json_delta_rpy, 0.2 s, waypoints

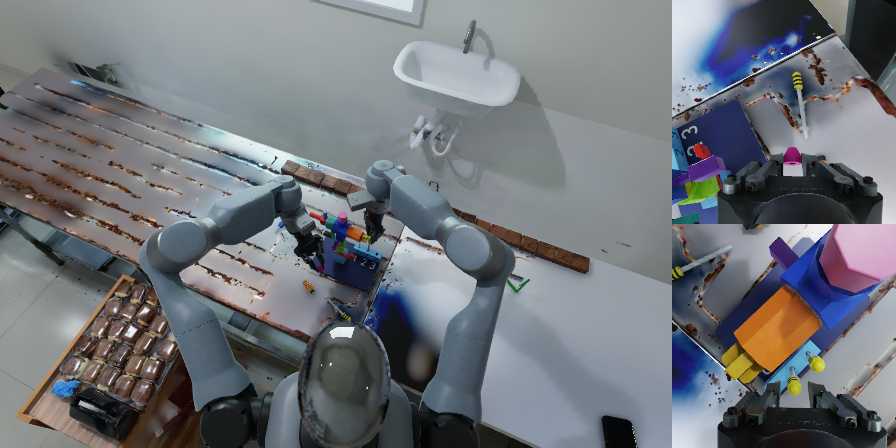R 585 -71 115, 1 2 -100, 93 37 1, 29. L 470 84 102, -24 -33 -91, -65 76 -10, 20. Camera -125 12 1229, 56 2 -83, 7 -100 2

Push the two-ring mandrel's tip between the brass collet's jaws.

{"right": {"position": {"x": 0.3, "y": -0.1, "z": -7.0}, "rotation": {"roll": -0.2, "pitch": -0.5, "yaw": 0.0}, "grip": 0.01}, "left": {"position": {"x": -0.1, "y": 0.0, "z": 0.0}, "grip": 0.07}}
